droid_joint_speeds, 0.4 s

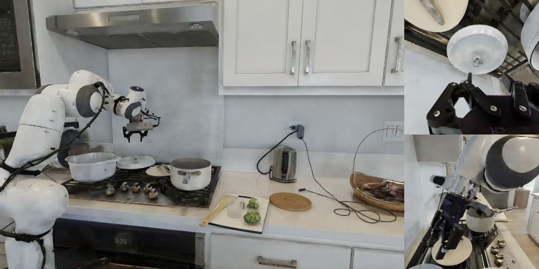R joints 41 23 5 -87 19 133 -45, 512 589 216, 9 49 -87, -98 19 1, 62. Camera 53 -810 489, 55 82 -16, 83 -55 0

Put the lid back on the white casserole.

[0.01, 0.13, 0.03, 0.03, -0.01, 0.12, 0.00, 0.29]
